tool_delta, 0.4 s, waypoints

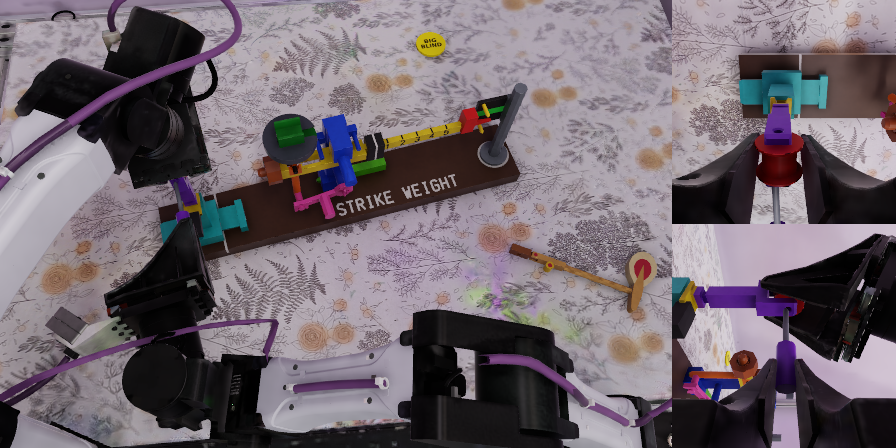R -175 624 277, -31 1 95, -1 -100 0, 14. L -193 629 365, -13 87 47, 96 0 27, 29. Camera 813, -1 91 42, 100 1 0

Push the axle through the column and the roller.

R500502503500499501486 L499500500500500500471
